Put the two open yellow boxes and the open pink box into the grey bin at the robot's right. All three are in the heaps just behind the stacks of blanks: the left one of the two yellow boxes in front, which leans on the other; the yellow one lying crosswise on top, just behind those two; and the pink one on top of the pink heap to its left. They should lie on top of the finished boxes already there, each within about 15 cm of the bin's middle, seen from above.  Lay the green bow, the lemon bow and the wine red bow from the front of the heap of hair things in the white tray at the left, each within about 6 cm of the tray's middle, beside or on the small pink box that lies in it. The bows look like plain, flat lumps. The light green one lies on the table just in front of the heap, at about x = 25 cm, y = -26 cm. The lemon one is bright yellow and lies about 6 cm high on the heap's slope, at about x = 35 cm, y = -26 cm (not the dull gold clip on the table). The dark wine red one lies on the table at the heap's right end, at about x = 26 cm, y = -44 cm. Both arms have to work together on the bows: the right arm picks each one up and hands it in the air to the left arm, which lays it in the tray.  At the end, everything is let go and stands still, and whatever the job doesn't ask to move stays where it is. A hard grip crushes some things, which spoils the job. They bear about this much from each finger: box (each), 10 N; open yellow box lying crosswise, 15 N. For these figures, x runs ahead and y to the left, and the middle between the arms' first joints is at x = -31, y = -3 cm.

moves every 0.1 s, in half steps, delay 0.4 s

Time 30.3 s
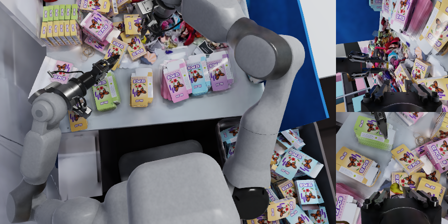C580 R481748359465593489450492586027e560641304 L461740342559543569461589478029e388749214

R489498489500490506500 L509508517
R491500491500490504500 L513510515
R494500496500494504500 L513504513
R494498496502494504500 L511502513
R494498496502494504500 L509502513e495492510
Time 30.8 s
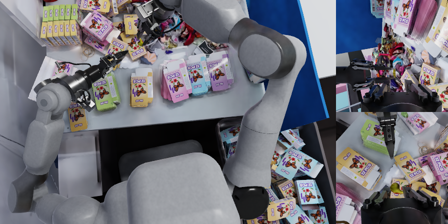C580 R477747356462591486441487580027e562643305 L467740346564541565459590483029e389748221

R492498493500494502500 L509504513e493490510
R494498496500494502500 L507508513
Re510510505 L503504508
Re510510505 L502498504
L500496504
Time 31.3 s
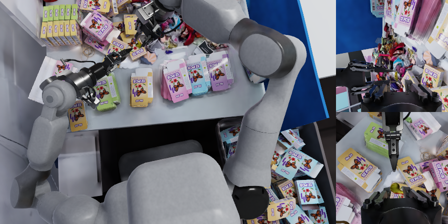C580 R476747355460590484437485576027e563644305 L471741349565541564459590484029e390749224

L500496502
hold
hold
hold
hold
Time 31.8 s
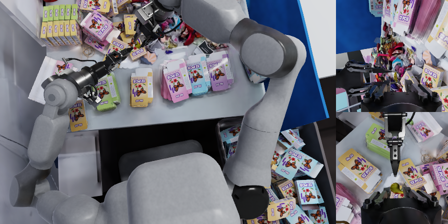C580 R475746354460590483435485574027e564645306 L471742350564541564459590483029e390748225

hold
R500500500500500500506 L509506513
L517510521
L521512521
L517510517
L513508515
L509508511e497494510
L509506511e495492508
L507510511
Re510508503 L507508511
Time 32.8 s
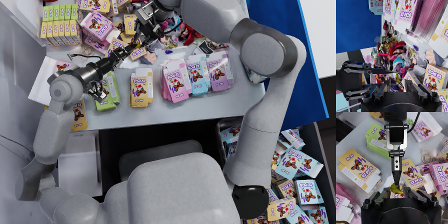C580 R475746354460590483435485574027e564645306 L475744354564541565459590484029e393750229

Re510508503 L508506507500500500494
L504504504500500500494
L502502502500500500488
L500502500500500500488
L500502500500500500488
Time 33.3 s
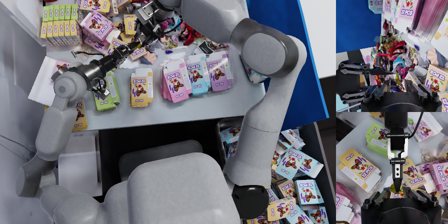C580 R476747355460590484435485574027e564646306 L477745357564541565459590484029e394750232

L500502500500500500491
L500502500500500500493
hold
hold
hold
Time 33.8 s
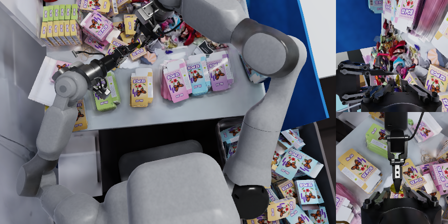C580 R475746355460590483435485574027e565646306 L477746357564541565459590484011e394750232

R502502500500500500514 L500500500500500500495
R502502502500500500514 L500500500500500500495
R519498517500500500511 L487490485500500500495
R536492532 L476480470500500500504
R556496538502506496500 L458480465
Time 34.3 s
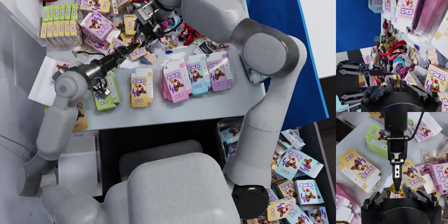C580 R475746355460590483435484574028e565646307 L477746357564541565459590483007e394750232

R564504530503510490500 L450484467498496500500
R565504520501512486500 L444492472496486502500
R565504518501514484500 L441496478494478502500e469476454
R565506518503516482500 L445500478492478501500e473476456
R565506516503514482500 L441504480492476501500
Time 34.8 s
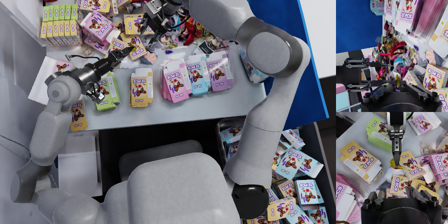C580 R484746360461591485436486576040e567647306 L472742352564541565460590483007e390747227

R565504514503514484529 L441506482492474499500
R567506517503516484529 L441508484490474499500
R567506515503516482520e495476486 L443508486490474501500
R567506515503514482505e489476487 L443508486490472501500
R565504514505516482500 L443510486490472499500
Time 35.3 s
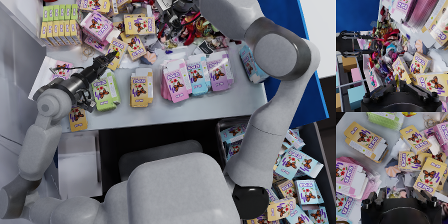C580 R501748365474596491445493583045e570643304 L457742347550545574465589470007e384743216

R565506516505516482500 L441510486490474499500
R565506514503514480500 L439512486490474499500
R565508514503516480500 L439510488490472499500
R565506516505516482500 L441512486490472499500
R567506515505516482500 L443510486492474499500
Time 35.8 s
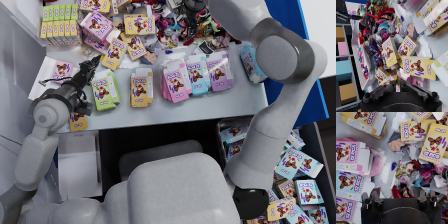C580 R519750369489599497458498591069e570639301 L442744344531552580475585454007e382740209

R565508514503516482500 L443512486490474499500
R563510514503514482500 L443512486490472499500
R565512514505514482500 L443510486492474499500
R567514515505516482500 L445512486492474499500
R565516512503514482500 L441516486490474499500
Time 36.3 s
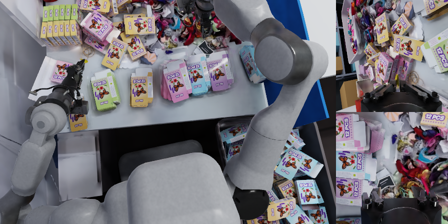C580 R536752372505600500471501596069e569637300 L426747341512558580490581443007e381739206

R563518514503514482500 L445516486490476497500
R563522514505514484500 L441518486490474497500
R561526516505512486500 L443520486490474499500
R557534514503512486500 L447526486492478499500e508514505
R555540514503512486500 L451532487492480499500e514520501
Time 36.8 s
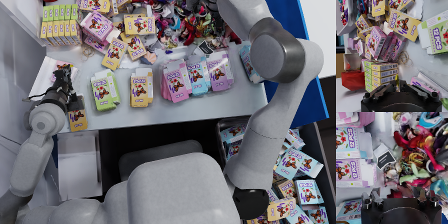C580 R553756376522598501485502599069e567638301 L412751338494565576506576436007e380738206

R532524508503506492500 L473524490494488498500
R520526505 L482526495496496498500
R520532507 L482534495
R522538501 L482538493498496500500e523530484
R514520503 L490524493e524532494
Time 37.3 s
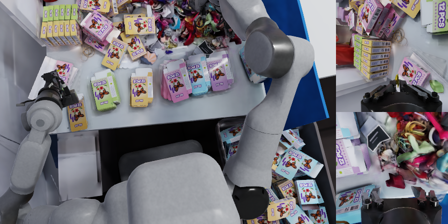C580 R568763378534594501496500600069e565643305 L399756335480570569520572433007e381739206

R506516504 L498520496
R506518504e491508507 L494518498
R506522500e491510507 L496520498
R504516500 L496518498e522526495
R502514502 L496516500e526530498
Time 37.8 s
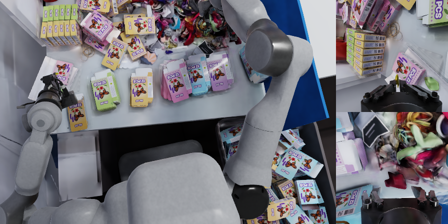C580 R572770379534594501496500600069e567647307 L395763334478571567521571433007e384743204

R502514502 L498518498
R502514502 L496516498
R502512502 L496512498
R502508502 L498508498e516516499
Le514516501
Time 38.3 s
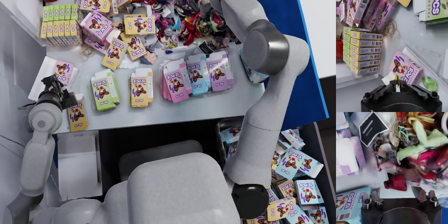C580 R573774379534594502496500600069e566649308 L394767334478571567521571433007e388748203

hold
hold
hold
hold
hold
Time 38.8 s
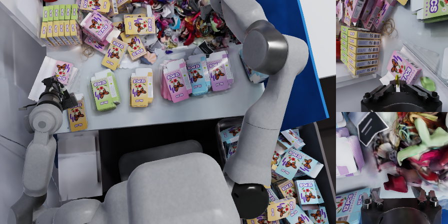C580 R574776379534594501496500600069e566650308 L394768334478570568521571433007e390750202

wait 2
R502504498 L500506504
R502508496 L498510506
R504510494 L497512510
R502508494 L498506506e516516505
R504510496 L500508504e520518503
R504512496 L500510504
R506516496 L500514502
R504510498 L500508502
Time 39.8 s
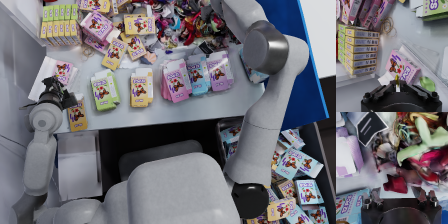C580 R574778379534594502496499600069e566651309 L393770334478571567521570432007e391751202

R502508498 L502510500
R502508500 L500512502e518516497
R504510500 L502518500e522518497
R504508500 L502512500
R502506500e490502503
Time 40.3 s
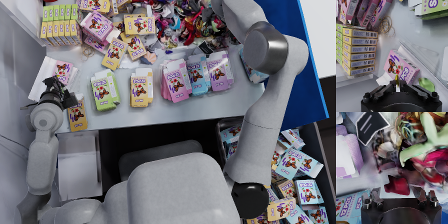C580 R575780378534594502496500600069e567652309 L393772335478571567522570432007e393753202

R502506500e490502503
R502506500
R502508500
R502508500 Le512510503
R502508500 Le514512503
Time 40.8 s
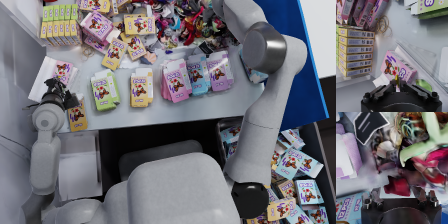C580 R576782379534594502496499600069e567653310 L393775335478571567522570432007e396756202

R500500500 L500500500
R500500500 L500500500
R500498498
hold
hold
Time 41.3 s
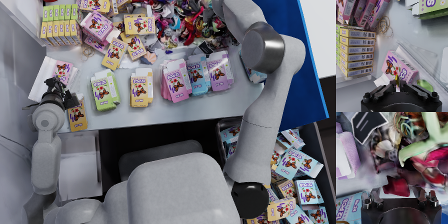C580 R576783379534594502496499600070e566653310 L393775335478571567521571433007e398757202

R498500498500500500494 L502498500500500500516
R496498498500500500494 L502498498500500500516
R496498498500500500488 L502496494502500500512
R498500498500500500488 L503494490
R498500500500500500488 L505490486
R498500500500500500488 L507484484
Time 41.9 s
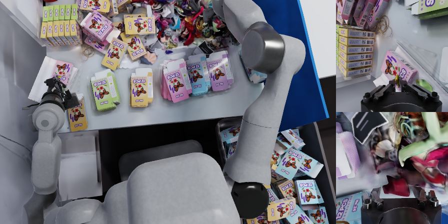C580 R576783379534594502496499600069e566653310 L393775335478571567522570432009e398757202

R494488500500500500494 L505474482
R490478499500500500494 L505464480
R482458501500500500494 L503450484
R478446499500500500504 L503442490
R486462501 L500458498
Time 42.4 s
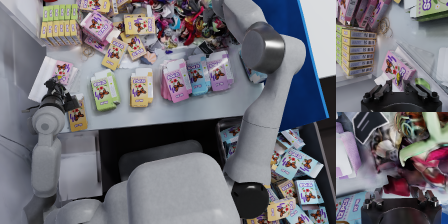C580 R576782379534594502496499600058e566653310 L394772332478571568522571433021e397757200

R496488500 L500482500
R500502496
hold
hold
hold
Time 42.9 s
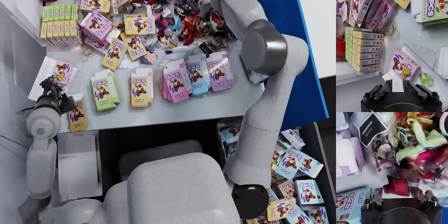C580 R573774379534594503496499600058e565647307 L395762330478570568521571433021e394754202

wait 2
R492476499 L514496503502506500500
R484452499 L530490508504514500500
R470440498 L541482511508520503500
R460444491502496502500 L545478513510522503500e487486483
R449454483500492504500 L549480511510522503500e481480485
R443458478500492506500 L547480509508524503500
R437466478499490508500 L551482509506526502500
R435470480499490508500 L545478511508524503500
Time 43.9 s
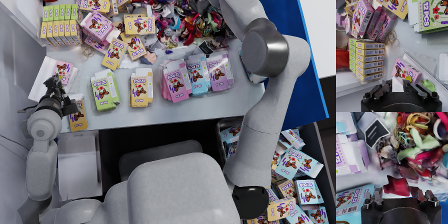C580 R569765378534594502496499600058e563643305 L402760331485568572514574434021e394754201

R433478481499488508500 L547476511508524503511e484484497
R431480483499488508500 L549476511508524503511e482482499
R431484485499488508500 L549478511508524503508
R429484485499486508500 L549478511510524501500
R429486485499486508500 L549478511510524501500
